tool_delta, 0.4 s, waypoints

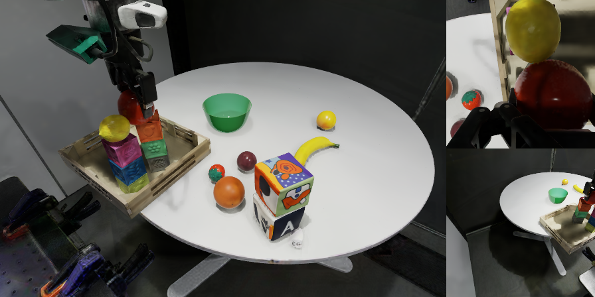R -196 289 483, -3 100 -1, -73 -1 69, 71. Camera 487, -2 65 76, 100 3 0

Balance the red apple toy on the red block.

R486504504501498502459
